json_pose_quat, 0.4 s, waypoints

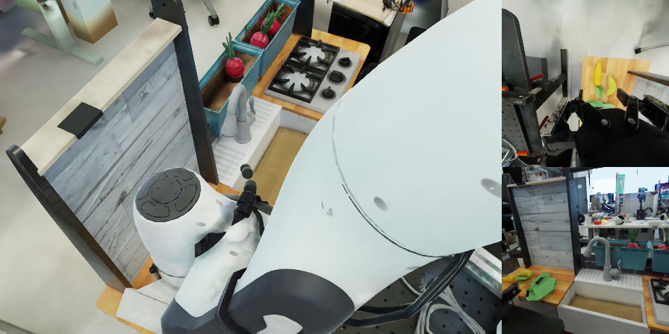R 517 181 171, 0 0 -100, 99 16 0, 74. Camera 338 324 857, 28 -51 -81, -87 -48 0
{"arm": {"position": [0.517, 0.181, 0.171], "rotation": [0.000, 0.648, 0.761, 0.001], "gripper": 0.074}}

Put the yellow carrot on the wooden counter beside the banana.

{"arm": {"position": [0.520, 0.181, 0.171], "rotation": [-0.001, 0.650, 0.760, 0.002], "gripper": 0.075}}
